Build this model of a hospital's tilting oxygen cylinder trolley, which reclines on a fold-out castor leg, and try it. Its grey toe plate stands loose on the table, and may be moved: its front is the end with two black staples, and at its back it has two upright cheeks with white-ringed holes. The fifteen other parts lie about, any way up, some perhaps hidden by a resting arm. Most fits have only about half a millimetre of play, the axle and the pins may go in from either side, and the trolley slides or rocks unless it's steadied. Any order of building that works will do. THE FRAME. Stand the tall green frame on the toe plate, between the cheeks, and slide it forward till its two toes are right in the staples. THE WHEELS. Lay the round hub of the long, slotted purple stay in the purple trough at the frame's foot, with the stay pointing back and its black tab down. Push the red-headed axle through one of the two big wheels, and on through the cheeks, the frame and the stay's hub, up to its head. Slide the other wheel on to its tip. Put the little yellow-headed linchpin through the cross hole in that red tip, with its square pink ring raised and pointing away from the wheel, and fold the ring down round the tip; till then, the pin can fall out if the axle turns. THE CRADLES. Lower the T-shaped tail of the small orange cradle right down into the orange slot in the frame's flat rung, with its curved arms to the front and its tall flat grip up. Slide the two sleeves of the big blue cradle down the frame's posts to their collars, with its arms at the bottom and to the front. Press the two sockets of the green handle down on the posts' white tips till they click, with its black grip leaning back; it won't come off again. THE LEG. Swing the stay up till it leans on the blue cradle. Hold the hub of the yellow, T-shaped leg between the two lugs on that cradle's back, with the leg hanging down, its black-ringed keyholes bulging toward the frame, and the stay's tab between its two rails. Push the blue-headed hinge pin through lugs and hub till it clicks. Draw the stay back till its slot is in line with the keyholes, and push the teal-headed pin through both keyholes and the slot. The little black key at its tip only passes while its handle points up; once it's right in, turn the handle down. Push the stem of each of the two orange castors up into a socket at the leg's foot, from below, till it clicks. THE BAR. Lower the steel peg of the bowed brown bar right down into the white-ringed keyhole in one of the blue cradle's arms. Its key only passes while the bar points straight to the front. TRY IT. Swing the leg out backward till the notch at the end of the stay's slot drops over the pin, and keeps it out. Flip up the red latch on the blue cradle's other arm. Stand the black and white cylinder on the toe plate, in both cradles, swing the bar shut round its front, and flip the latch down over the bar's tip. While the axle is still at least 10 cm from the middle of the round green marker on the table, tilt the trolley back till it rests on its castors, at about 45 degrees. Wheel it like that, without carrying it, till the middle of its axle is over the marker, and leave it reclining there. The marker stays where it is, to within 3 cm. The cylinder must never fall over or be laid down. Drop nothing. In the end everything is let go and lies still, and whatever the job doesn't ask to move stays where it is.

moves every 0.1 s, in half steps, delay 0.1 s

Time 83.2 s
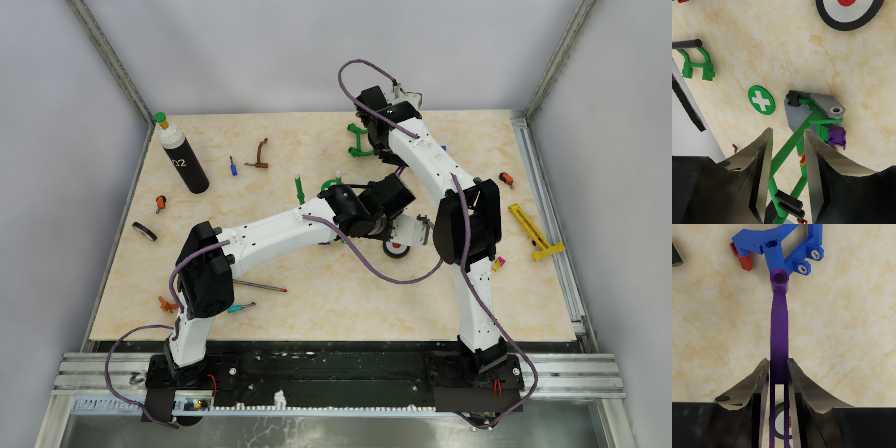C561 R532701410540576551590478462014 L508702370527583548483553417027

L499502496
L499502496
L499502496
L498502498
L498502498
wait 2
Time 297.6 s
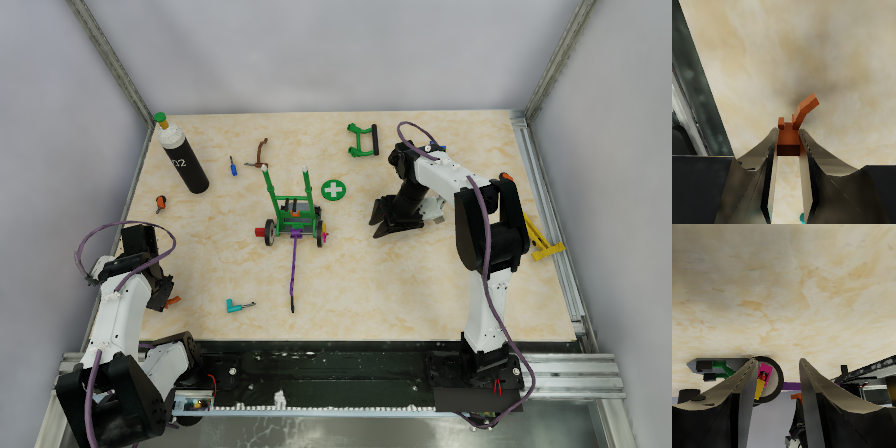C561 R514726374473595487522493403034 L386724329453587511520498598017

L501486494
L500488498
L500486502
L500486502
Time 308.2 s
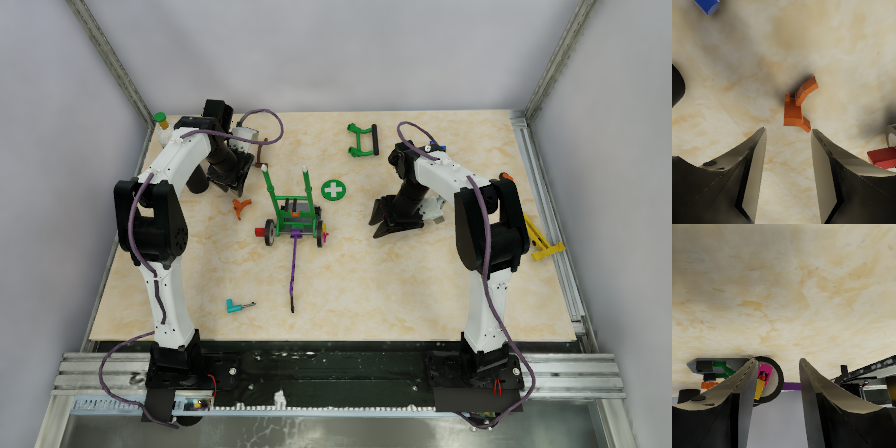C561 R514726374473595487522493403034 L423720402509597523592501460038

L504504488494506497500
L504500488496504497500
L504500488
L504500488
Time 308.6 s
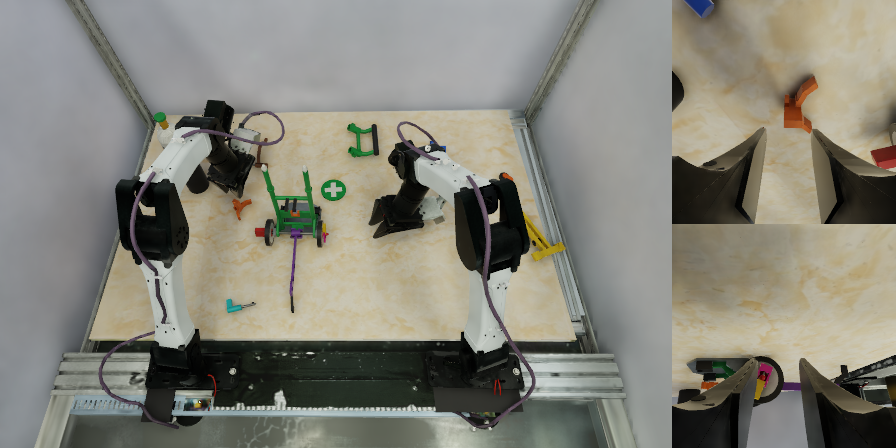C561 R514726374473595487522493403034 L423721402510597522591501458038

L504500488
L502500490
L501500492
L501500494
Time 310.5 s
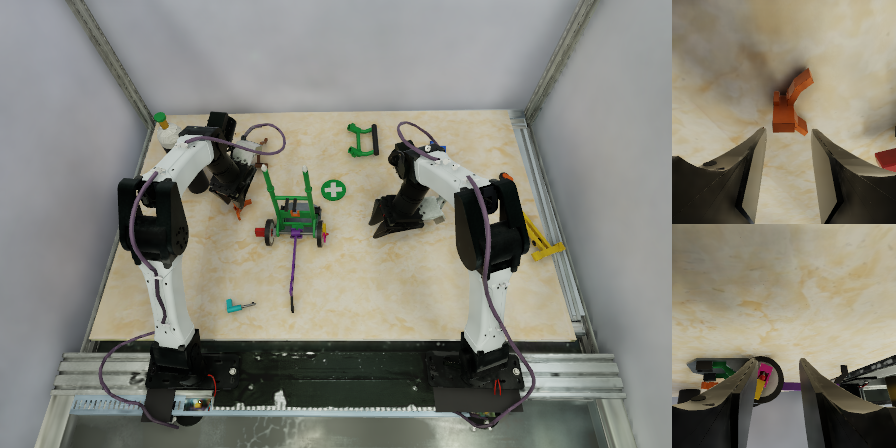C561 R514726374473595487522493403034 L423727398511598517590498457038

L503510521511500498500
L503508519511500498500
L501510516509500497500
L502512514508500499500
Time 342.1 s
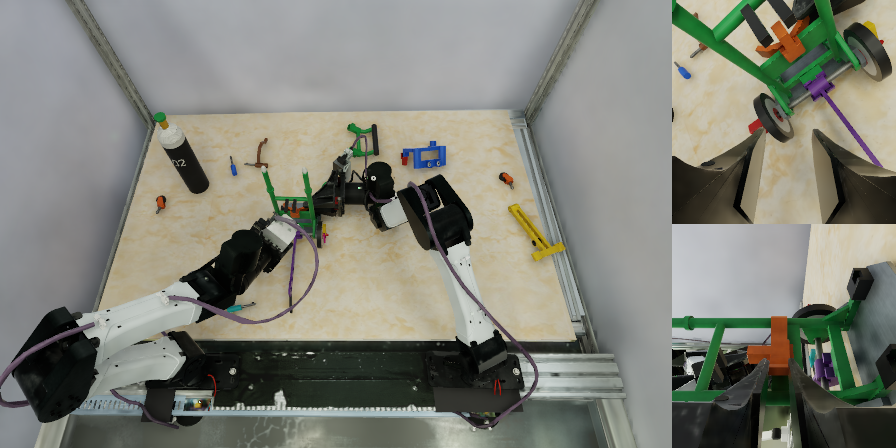C561 R469715388400499505499600500015 L454710363534543584577539449039

hold
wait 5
R500500500
R502500500500500500522
R502500500500500500522
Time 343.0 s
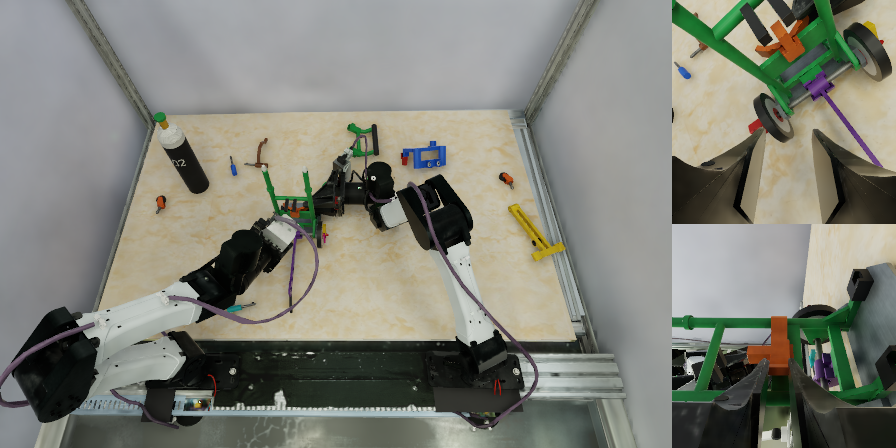C561 R469715388400499505499600500016 L454710363534543584577539449039

R500500500500500500520
R500490502
R500480502508500503500
R502480502508500503500
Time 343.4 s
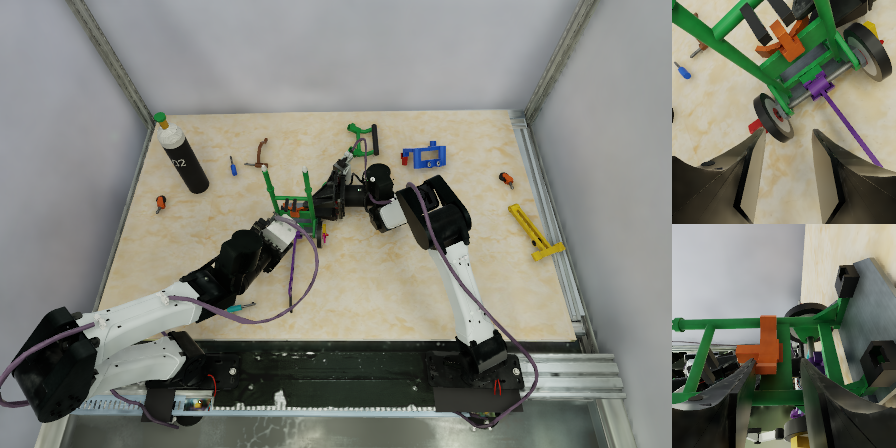C561 R469718388400501505501600497036 L454710363534543584577539449039

R500480502506500503500
R511482510508502501500
R522482516510502500500
R534482526515504496500
R543482532517506493500
R553482547527510486539
R558482556534514479539
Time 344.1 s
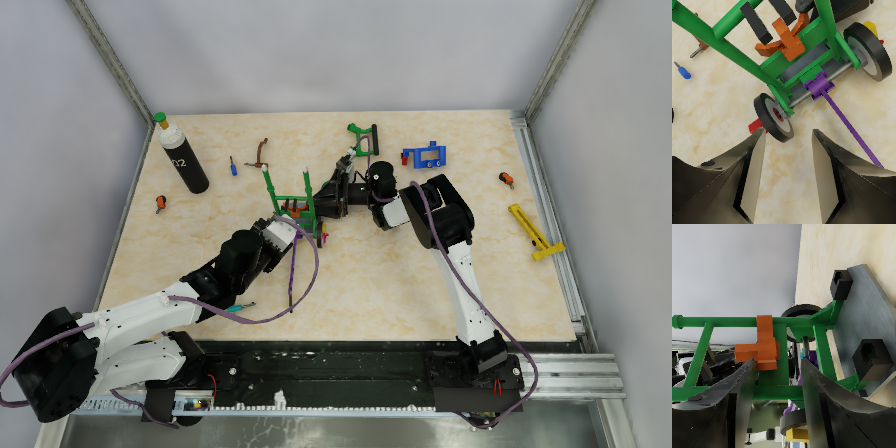C561 R472719390400503506503600503042 L454710363534543584577539449039

R548480555541514472528
R534476552546514469500
R526476551550514466500
R523482546551514464500
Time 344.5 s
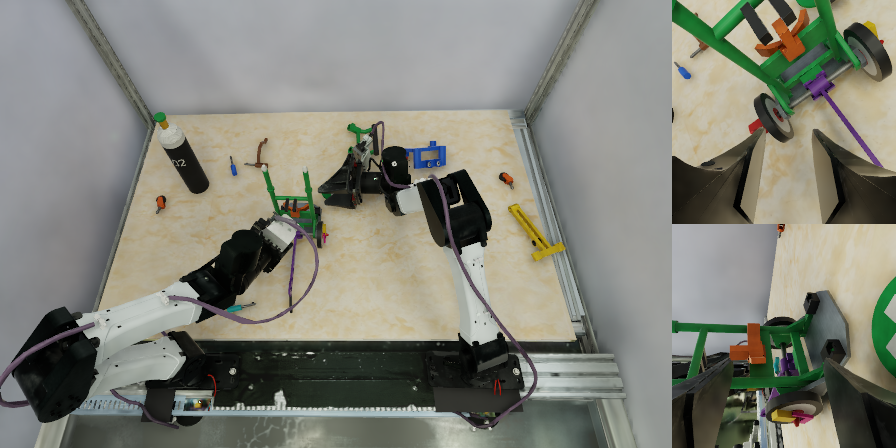C561 R480718399402513516516597519075 L454710363534543584577539449039

R525490545549516464500
R529492547547516463500
R527490547547516463500
R524484549549516462500
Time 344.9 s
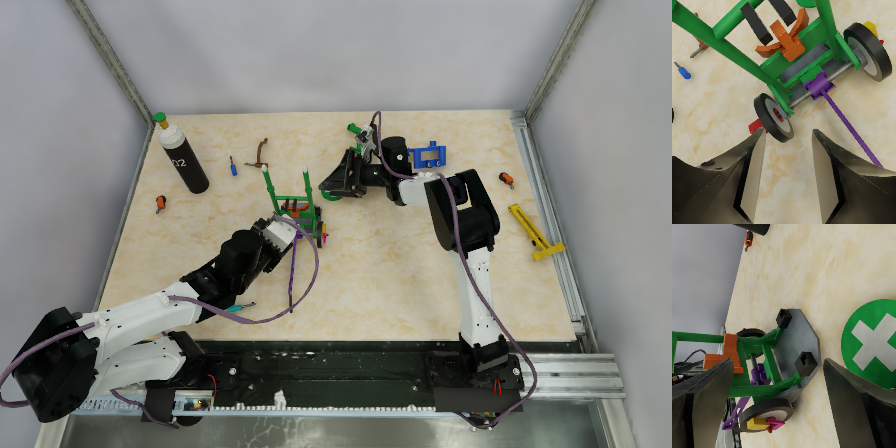C561 R483720404407527526535585539075 L454710363534543584577539449039

R524476551553516462500
R527472555553518464500
R527468557555516465500
R525468555553516464500
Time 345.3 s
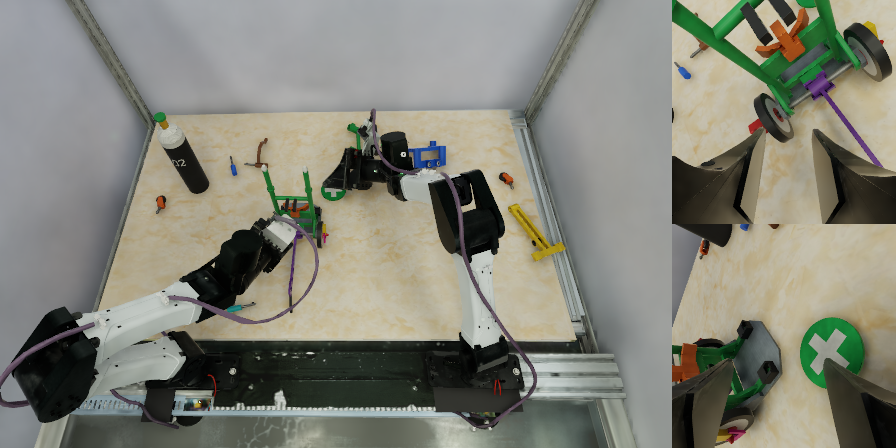C561 R487722411416536540553567552075 L454710363534543584577539449039

R526464553553514462500
R524460551553512462500
R527456545552508458500
R530454541548504455500
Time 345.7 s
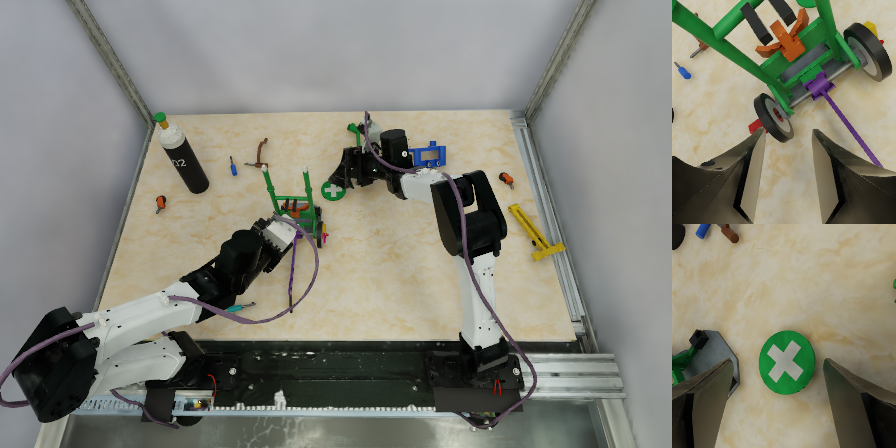C561 R492723417426542552567544560075 L454710363534543584577539449039

R539454535542500452500
R546452528539496450500
R550456518533492449500
R553458511527490446500
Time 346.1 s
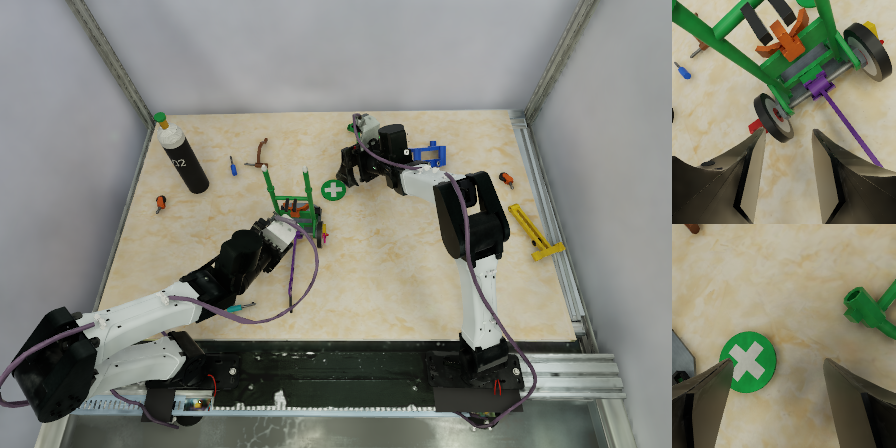C561 R498722421436549558573517566075 L454710363534543584577539449039

R554462505523488445500
R557464501520486442500
R557464497518484442500
R556464495518484442500
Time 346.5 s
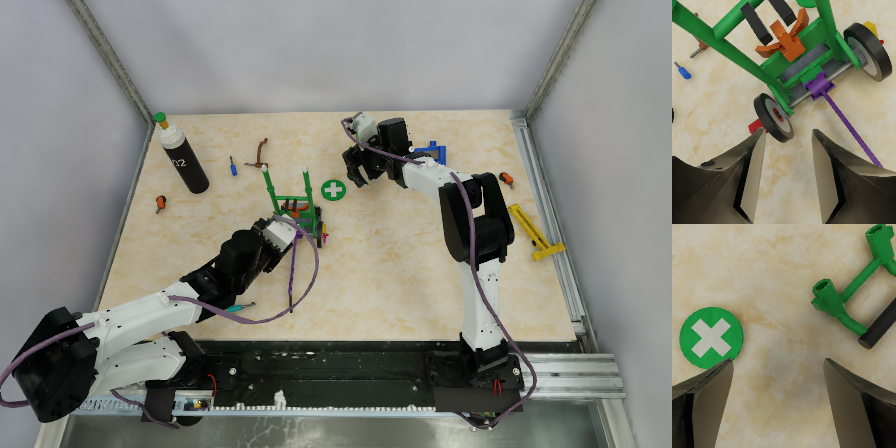C561 R505721422446560559569492572075 L454710363534543584577539449039

R556464495517484444500
R556464493517484444500
R556464495517484444500
R555462497517484444500
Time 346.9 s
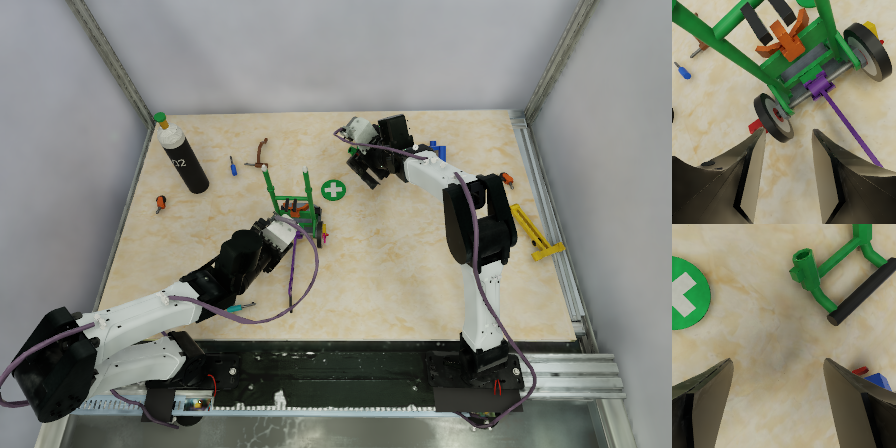C561 R514721421459570558558470576075 L454710363534543584577539449039

R553460497519484444500
R551456498519482444500
R551456498519482444500
R553458497518484442500
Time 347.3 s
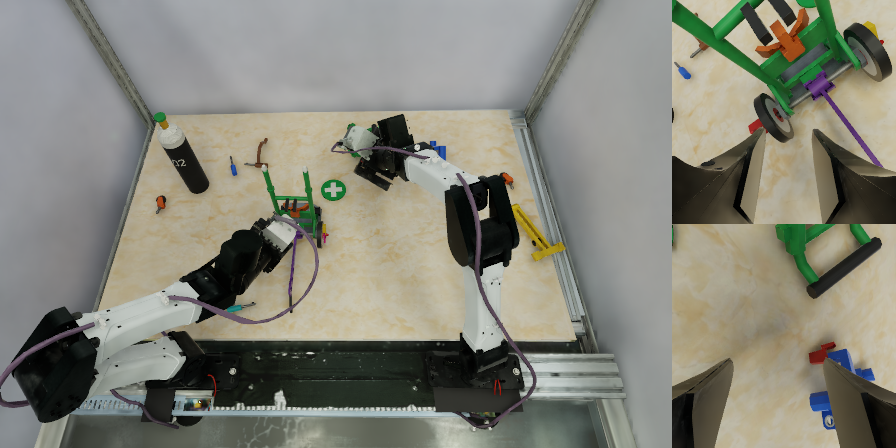C561 R521721421472575560543454578075 L454710363534543584577539449039

R556464495518484442500
R558470493516484442500
R558480493513486445500
R555484499512488451500
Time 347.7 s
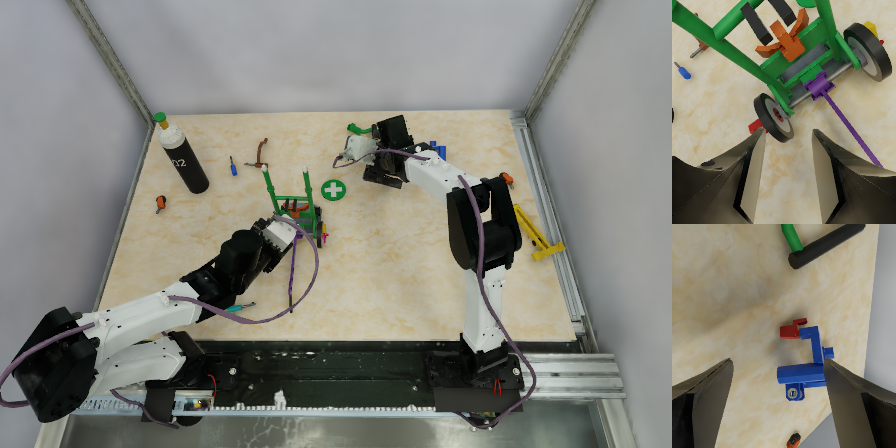C561 R529719421488577563519439577075 L454710363534543584577539449039

R548484504513492460500
R536480506513494472500
R531480511512498480500
R526480513511500486500
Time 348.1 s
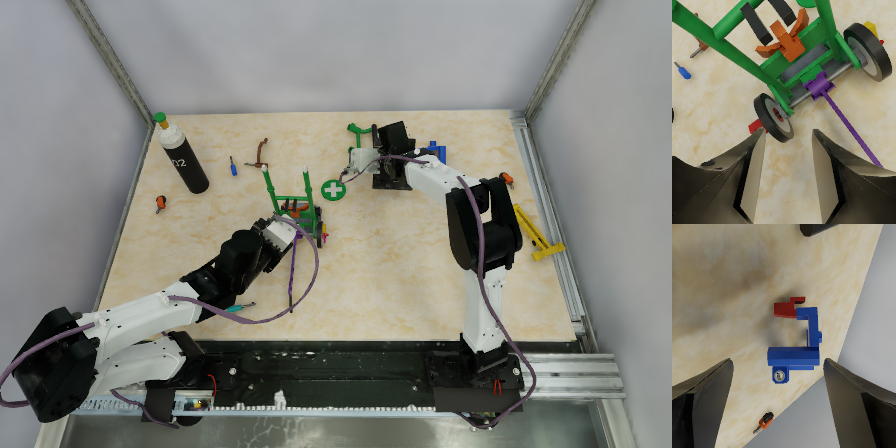C561 R534720421498577564503436577075 L454710363534543584577539449039

R526484513510500489500
R525490510510500489500
R525496510508500491500
R529500509506502489500
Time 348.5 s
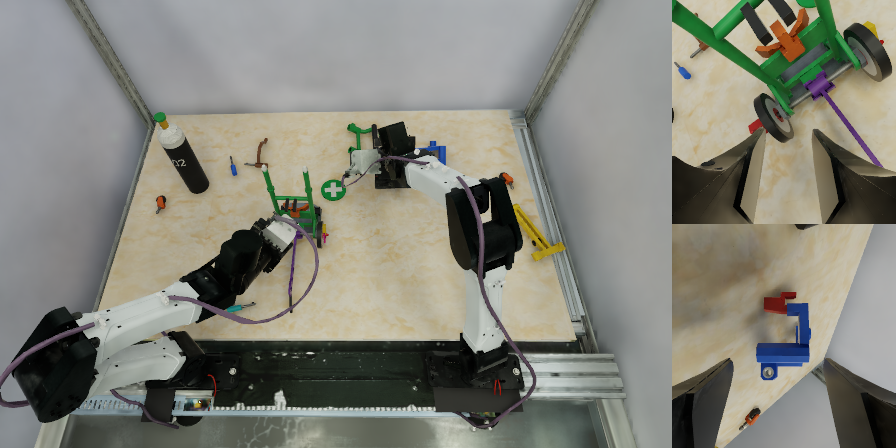C561 R535719423500575566497434575075 L454710363534543584577539449039

R525498508505504493500
R519500505505504495500
R514502502
R510504500
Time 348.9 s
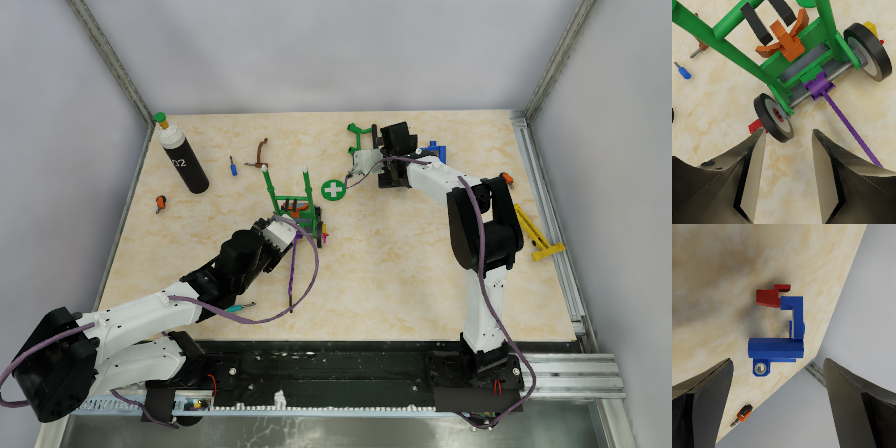C561 R537718424502574568495432573075 L454710363534543584577539449039

R512506498
R511506498
R511506498
R508502499
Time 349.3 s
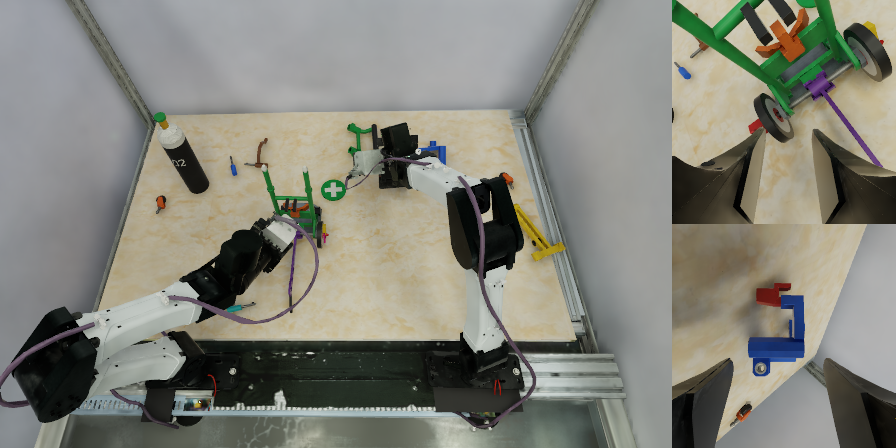C561 R538719424503573568494432573075 L454710363534543584577539449039

R504500501
hold
hold
hold
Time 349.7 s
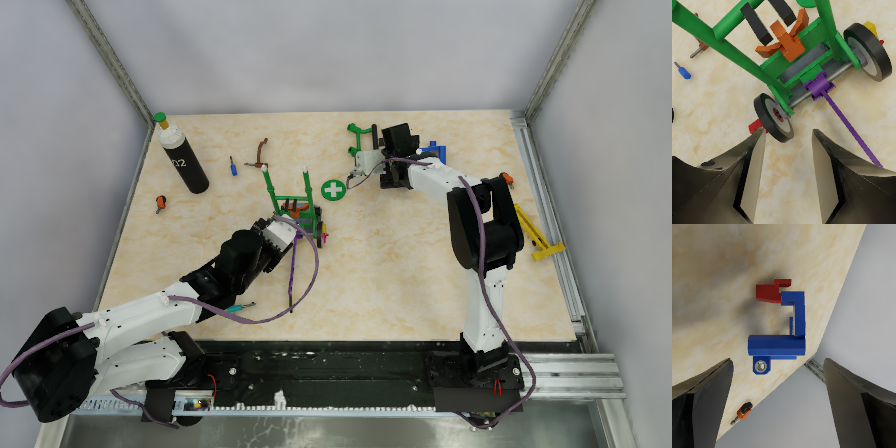C561 R539718424504573568495432573075 L454710363534543584577539449039

hold
R505512509
R509522518
R511528522
R510534524
R504530523
R498520524
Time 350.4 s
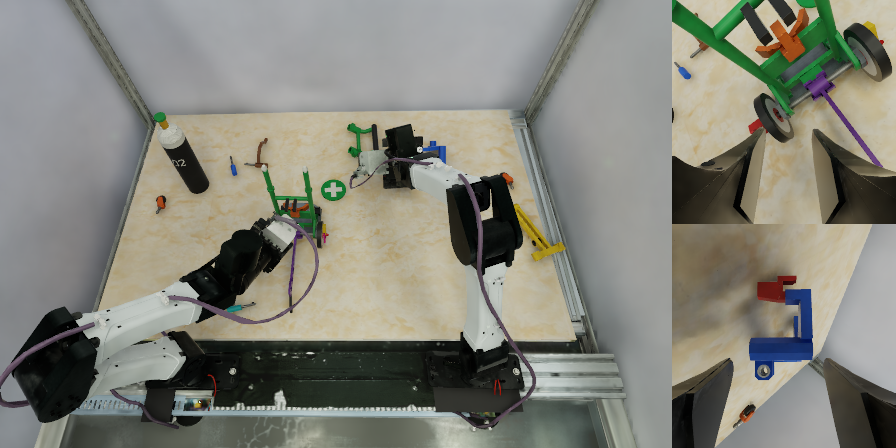C561 R542723425506573568497432574075 L454710363534543584577539449039

R495510528
R497508530502494502500
R497506530502494502500
R497508530502494502500
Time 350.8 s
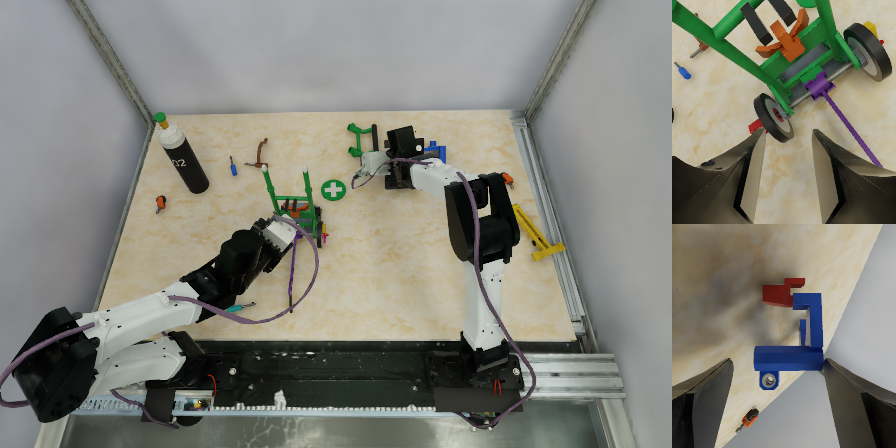C561 R543725427506574567497433574075 L454710363534543584577539449039

R494506523502494502500
R488504520502492502500
R487500518502492502500
R485498516502492502500
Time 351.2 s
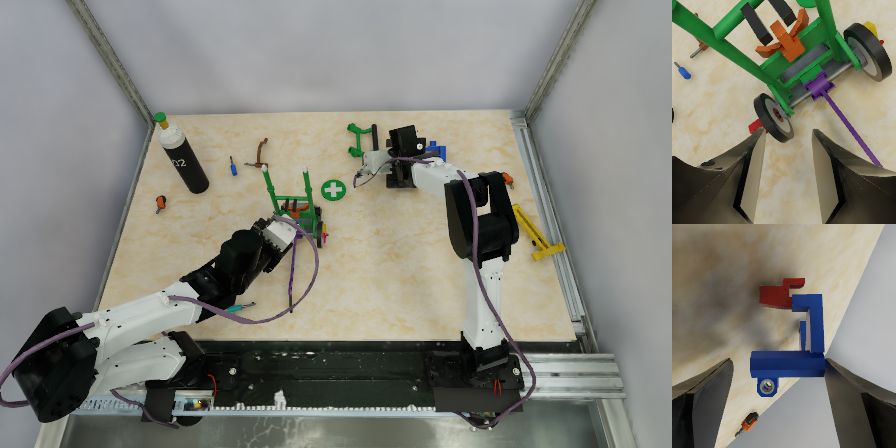C561 R544726428506573568498432574075 L454710363534543584577539449039

R487500516500494502500
R487500514500494502500
R490500512
R493502505
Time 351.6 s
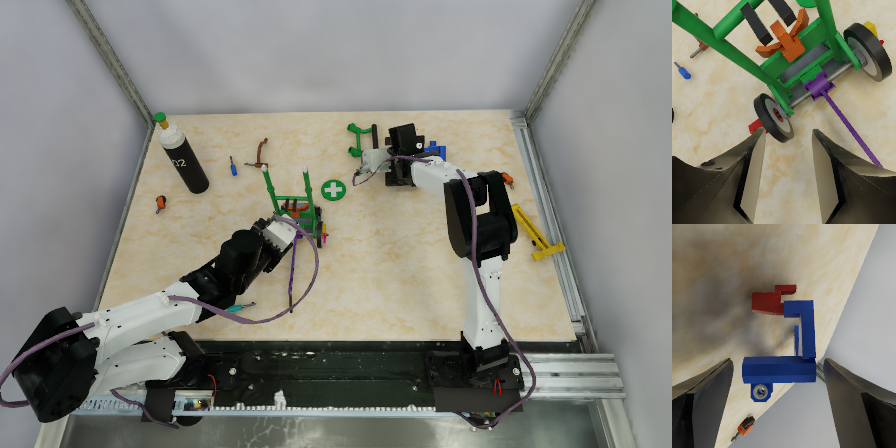C561 R543725430505573568497432573075 L454710363534543584577539449039

R498504500
R500504498
R501504496
R503504496
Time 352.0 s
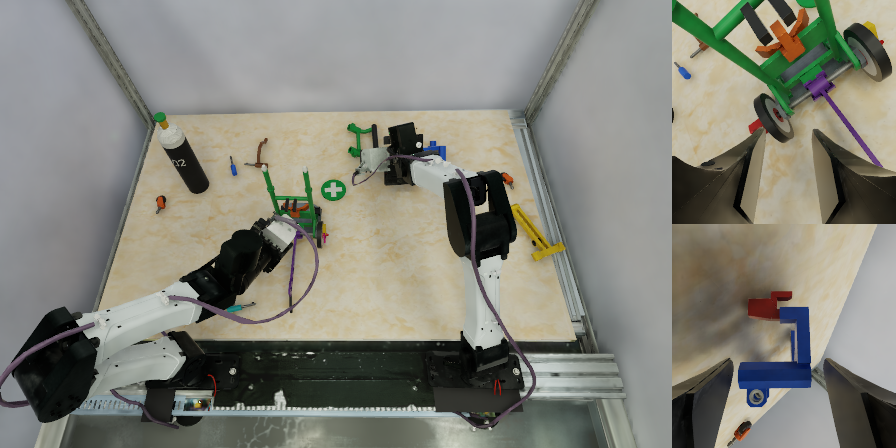C561 R542725431503573568497432573075 L454710363534543584577539449039

R503502496
hold
hold
hold
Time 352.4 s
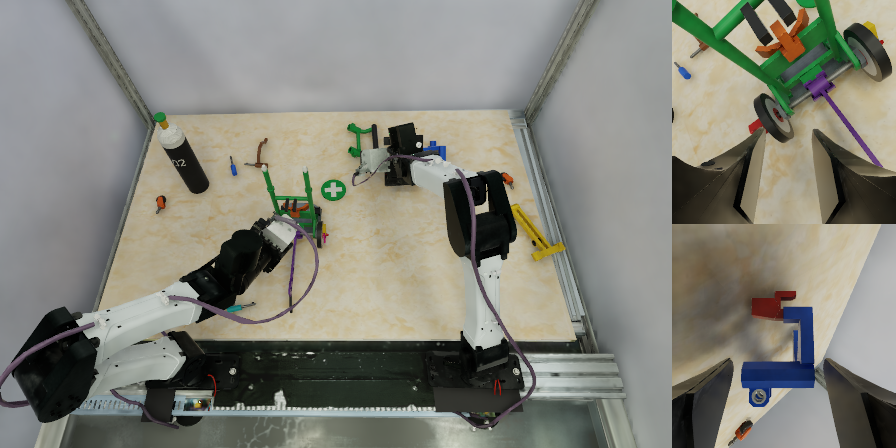C561 R542726430503574568496432574075 L454710363534543584577539449039

hold
hold
R500500500500500500465
R500500500500500500465
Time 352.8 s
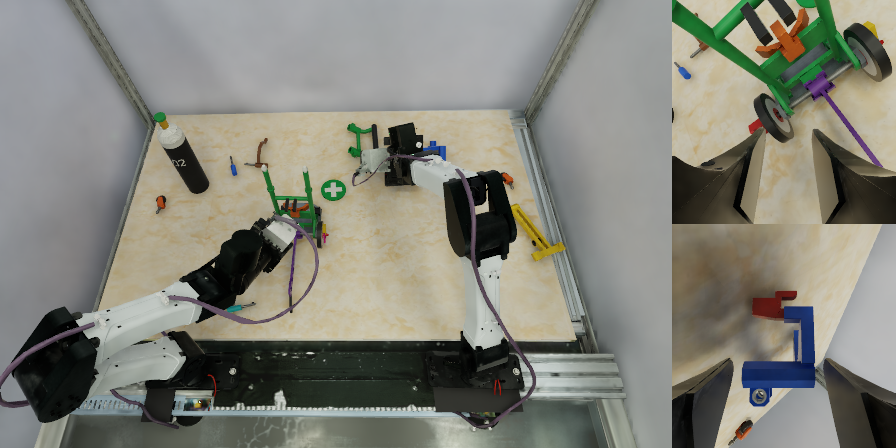C561 R542726430503574568496433574066 L454710363534543584577539449039

R500486500500500500475
R500472500500500500488
R498460500500500500488
R498448502502500500488
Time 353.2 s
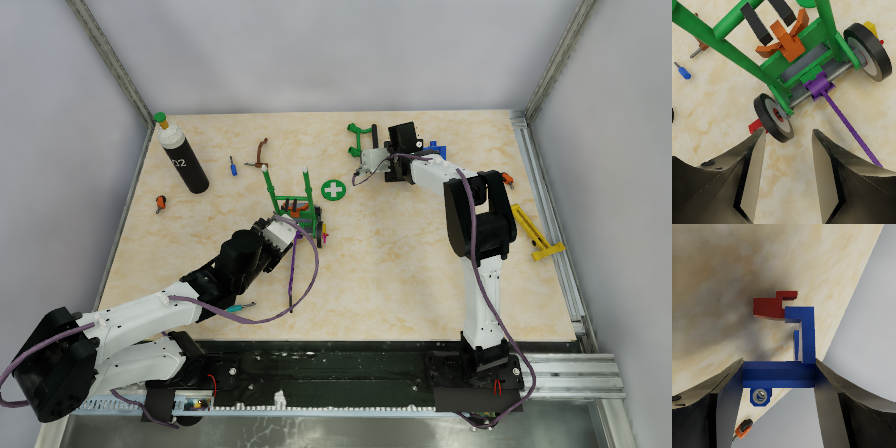C561 R543725430504575566496434575054 L454710363534543584577539449039

R496438501
R496430501506500501490
R496434501508500501490
R498440502510500502490
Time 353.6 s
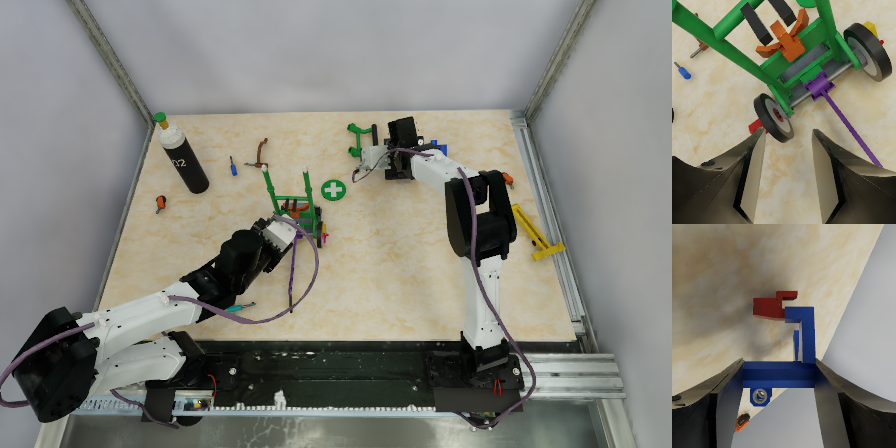C561 R543723430504577564495436577054 L454710363534543584577539449039

R497442504512500504490
R497442504512500504490
R497442506512500504490
R497442506512500504490
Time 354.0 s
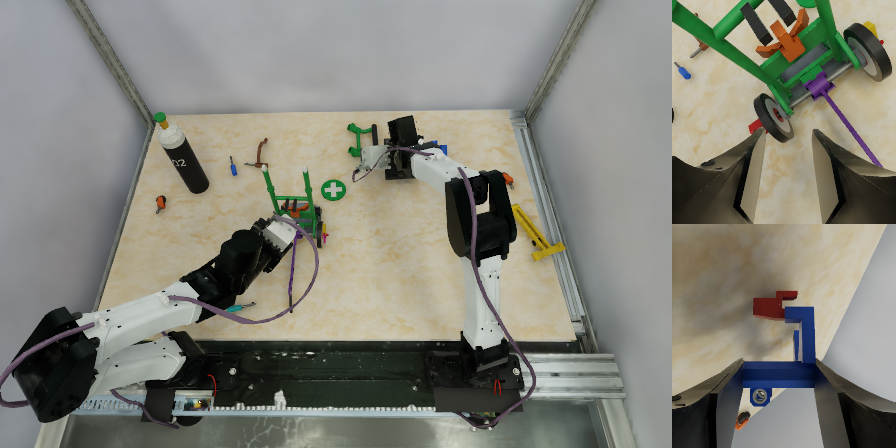C561 R543723429505577563495437578054 L454710363534543584577539449039

R497444508513500504490
R497454508512500502490
R497474506508500501490
R499498504
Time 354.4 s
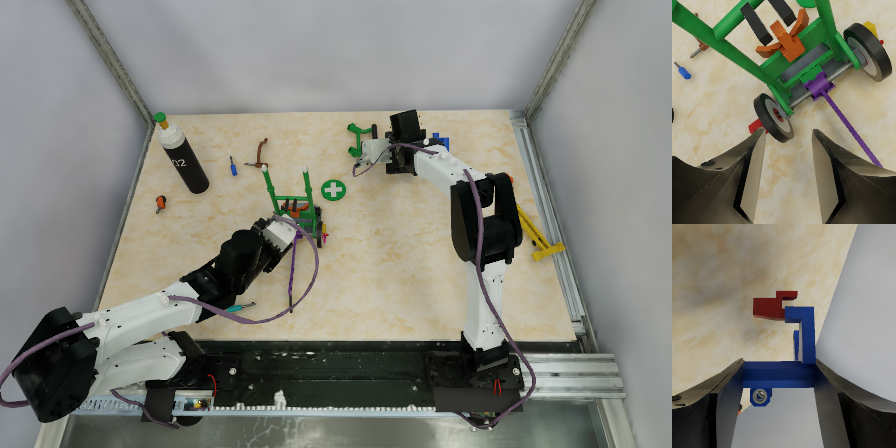C561 R543715430503574568496433574054 L454710363534543584577539449039

R499512504
R499512504
R499512504
R500514502
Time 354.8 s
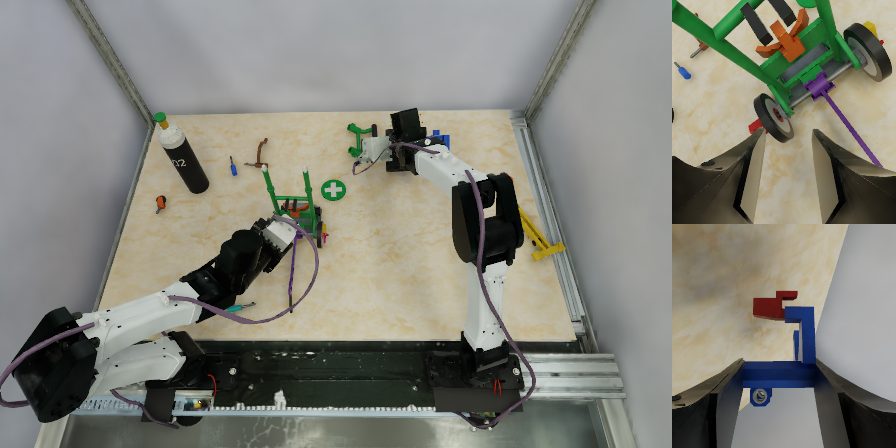C561 R543714430503573568497432573054 L454710363534543584577539449039

R500514500
R500516498
R500516498
R501516496
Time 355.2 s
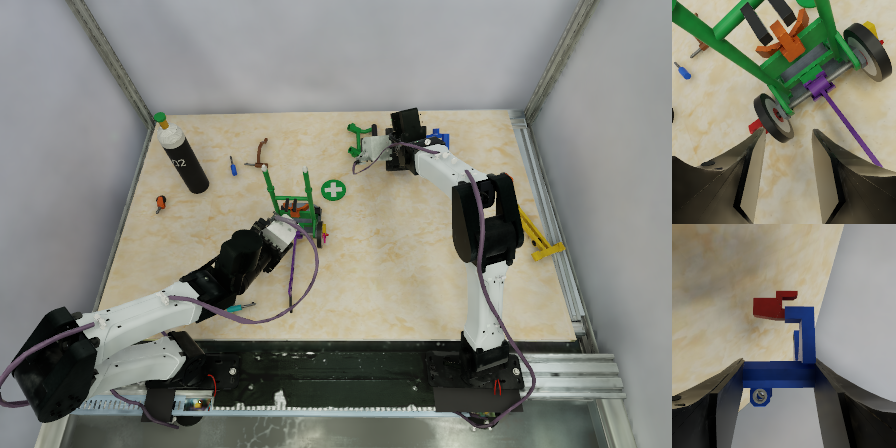C561 R542714431503572569497431572054 L454710363534543584577539449039

R501516496
R497500493498506514490
R494484489499512528490
R485474481497516542490
R480464474497520552490
R479452468496522558490
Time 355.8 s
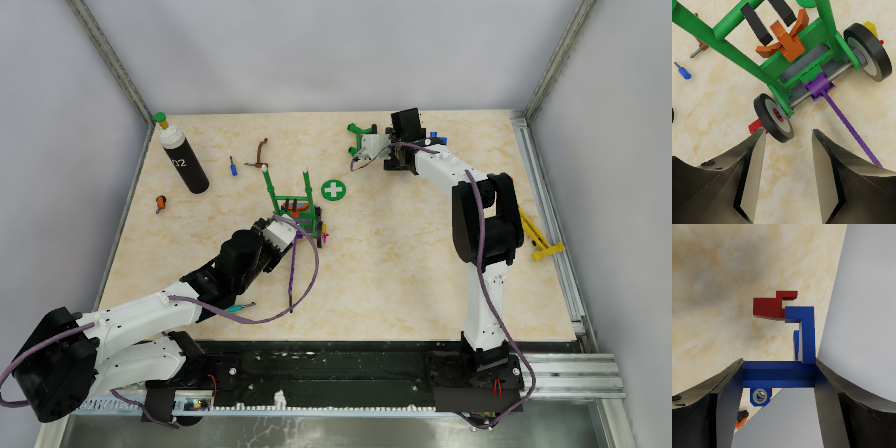C561 R541715430498573568506432573054 L454710363534543584577539449039

R477436466498524560490
R476426463500524563490
R474430461498524562490
R472438459496524562490
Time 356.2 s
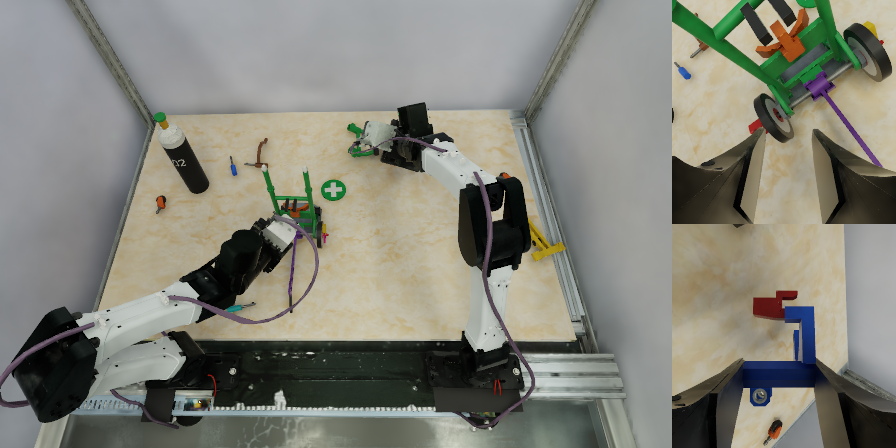C561 R538709427486571569534438571054 L454710363534543584577539449039

R473448457494524562490
R471452455491522563490
R471450455491522563490
R470444459495522564490
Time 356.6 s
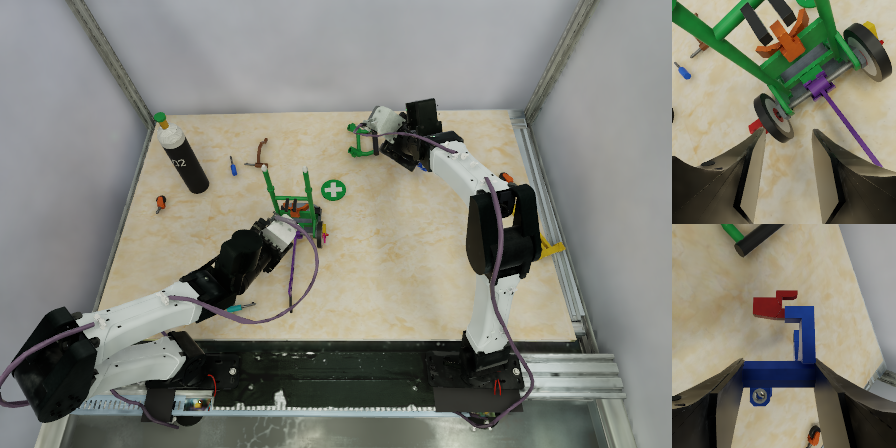C561 R535706423475569568556453568054 L454710363534543584577539449039

R470438463497522564490
R467434466499522565490
R466430470501522565490
R466430470501522565490 L508480503499500496512
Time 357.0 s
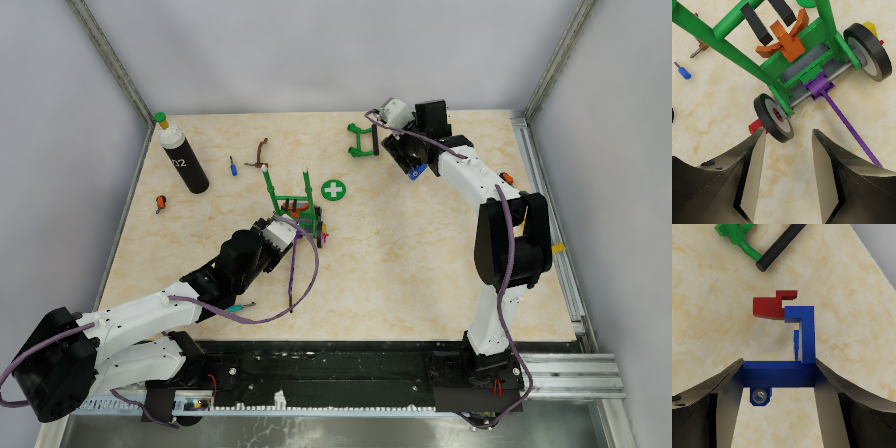C561 R532703418467565569572470562054 L454710363534543584577539449039

R466430470501522565490 L515460507497498493512
R468430472504520563490 L520432512494496489509
R467430476504520561490 L523420510490494486500
R473436481504516551490 L514442502488494490500
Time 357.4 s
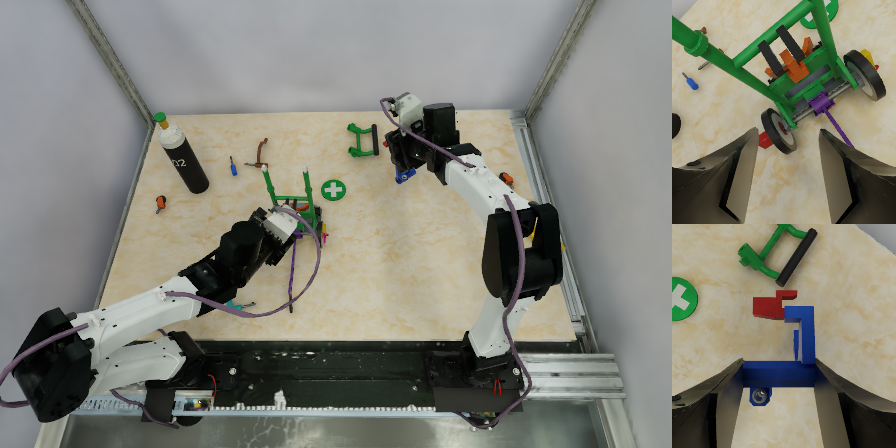C561 R529698414460557572584492553054 L457701366535540585578537450051

R474436484504514547490 L509450495485494491500
R475436482505512545490 L510456491481494491500
R477440478505512545490 L513444494482494489500
R477438478505512545490 L520436501482492485500
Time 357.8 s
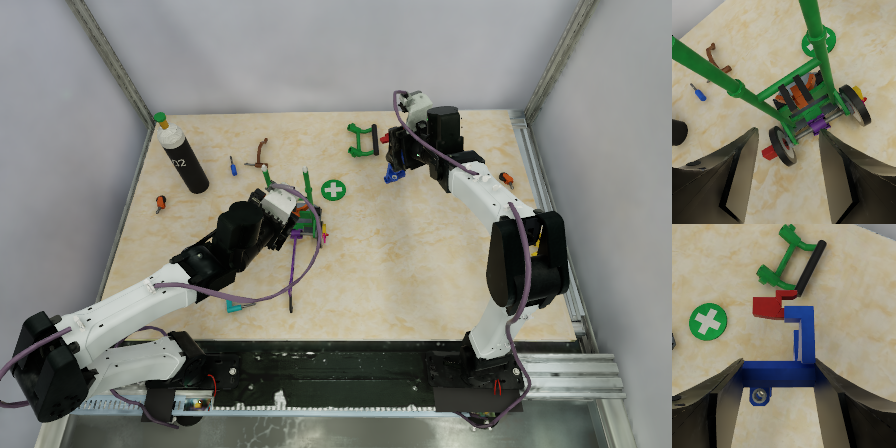C561 R526695412456550575588509546054 L460688368535539585582531452051

R475436480507512546490 L524444502478490484500
R475434480507514546490 L526454502474490484500
R475434478506514548490 L534458506473488479500
R477432478506516550490 L539460511472486475500
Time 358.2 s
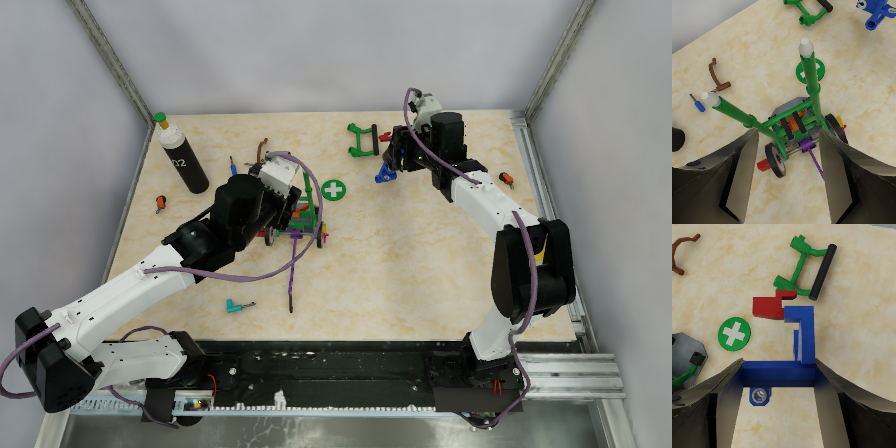C561 R524692410454543578589525538054 L465673371536538585587520454051

R479434480507514546490 L537472510474488475500
R477432480506514548490 L542474513472486471500
R475432480506516550490 L546474514471486469500
R475438480507514544490 L540478513474486471500
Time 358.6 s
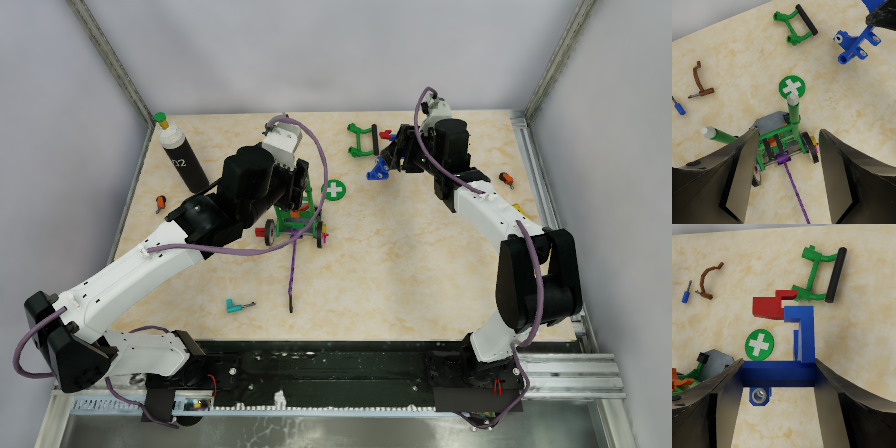C561 R523688407454534582585544529054 L473663376537540584591501459051

R473436477507514546490 L546476514473486469500
R473432477508516548490 L546478514471486467500
R479436480507514542490 L541482511474488471500
R479432478507516546490 L548488516475486467500
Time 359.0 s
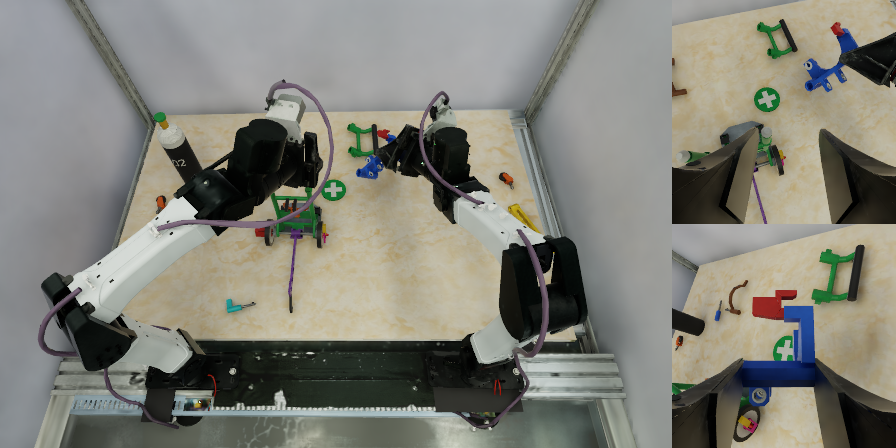C561 R519685404454527584577560523054 L481655380539539583592482466051

R479428478508518552490 L552498517471484465500
R478430474507520554490 L563520525470482461500
R478432472507520556490 L568546530470482459500
R485434479509516546490 L549558520475486467500
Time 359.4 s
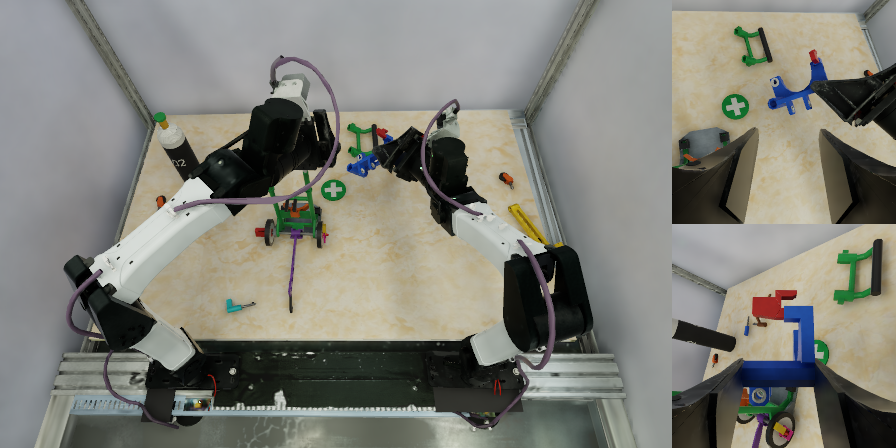C561 R517681402456520588567572517054 L489653384539540583590466474051

R494442487509512532490 L545556520480488472500
R499448494509508522490 L537552518486490477500
R499456494510504514490 L534558518489492482500
R497462491509502510490 L530564515488494486500
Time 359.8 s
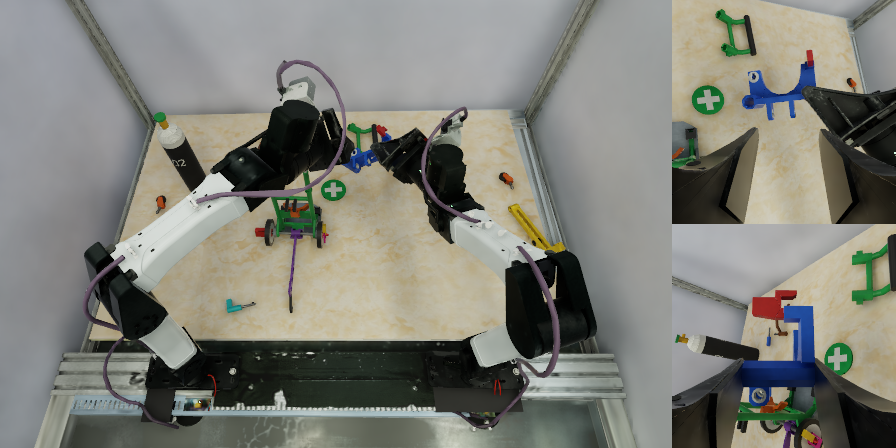C561 R516678401459515590558581513054 L495659388540541582586452482051

R497464491509502508490 L523556510491496490500
R497466491509502508490 L521546510493496493500
R497468491509500506490 L517538507495498493500
R495478493507500505490 L515540507495498495500
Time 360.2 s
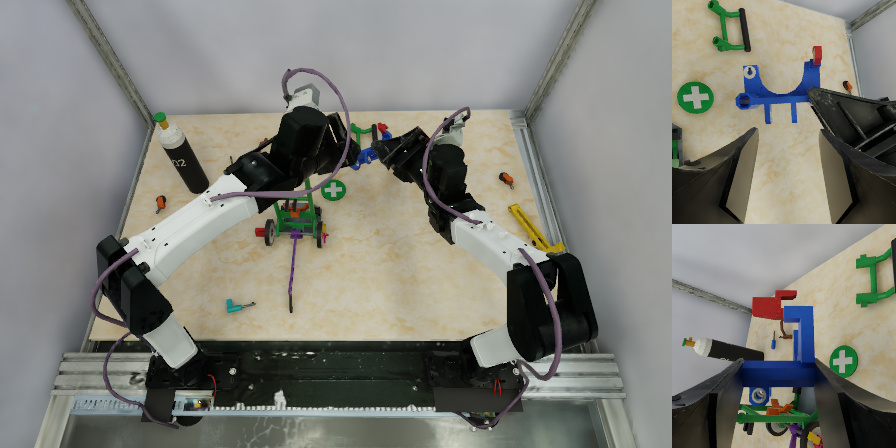C561 R516675401460512591556582514054 L498663389540541582584448485051

R498494498 L513546506492498497500
R498506500 L513548506492498499500
R500510500 L513550506492498499500
R500508502 L512548504492498499500
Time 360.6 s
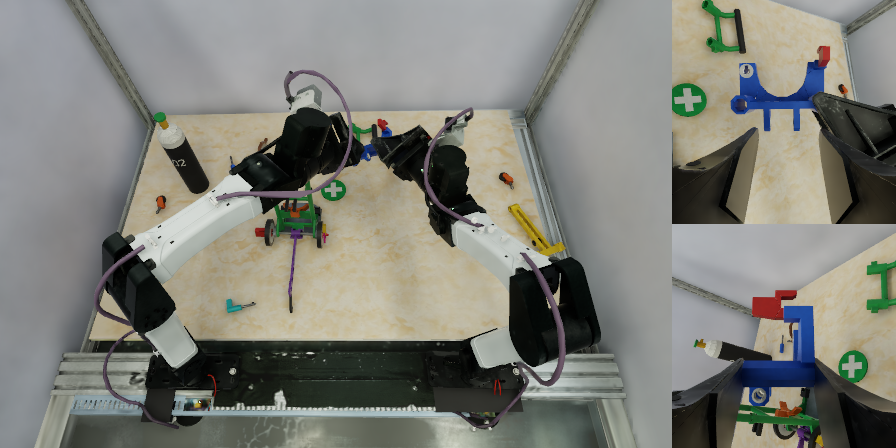C561 R516673400459509591554582517054 L499665391541540582583446485051

R500508502 L508544501492498499500
R500508502 L504538499494500501500
R500506502 L502534498494500501500
R500506502 L503534496493500503500
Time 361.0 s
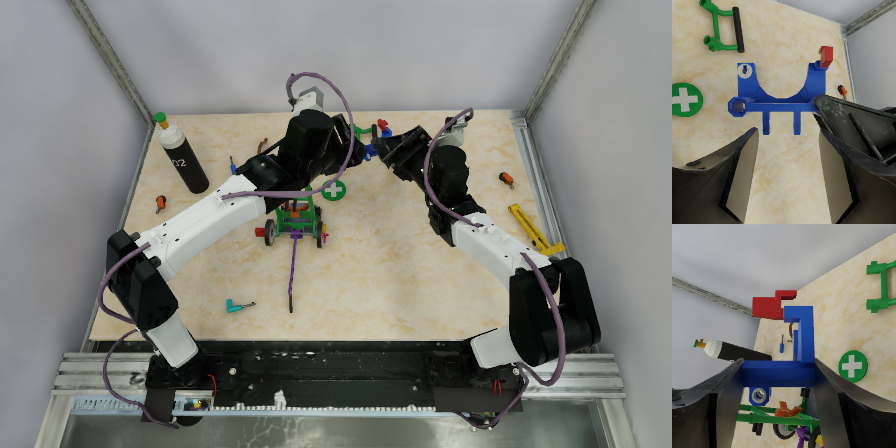C561 R516673400459509591554582517054 L500666391541540582582445486051

R500506502 L501534496493500503500
R500506502 L501532496493500503500
R500506502 L500524498
R500506502 L502510500
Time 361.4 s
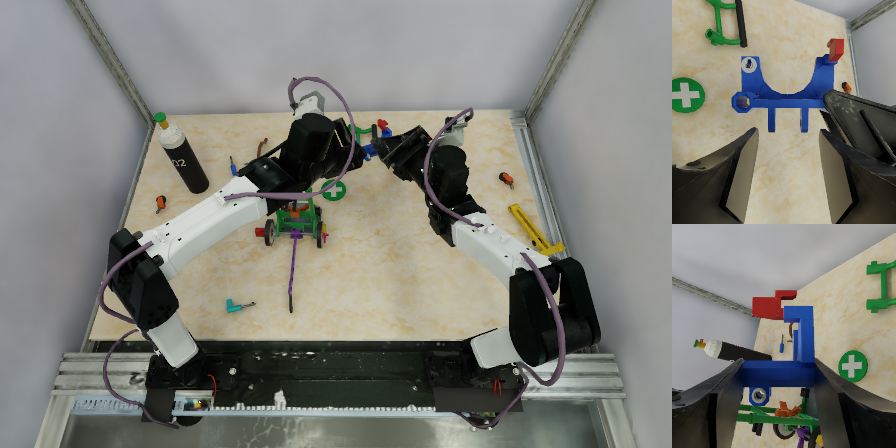C561 R516673400459509591554582517054 L500670391540543581583446488051

R500506500
R500506500 L500496500
R500506502 L500496500
R500506502 L498496500
